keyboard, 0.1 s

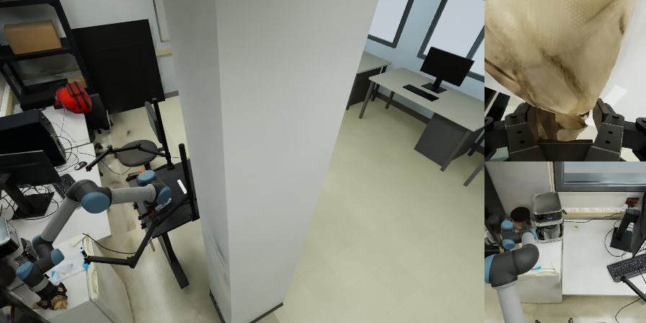R -1005 1569 575, 28 94 -19, 56 0 83, 53. Camera 1740, 0 67 74, 100 0 0

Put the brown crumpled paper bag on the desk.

> r1 x40
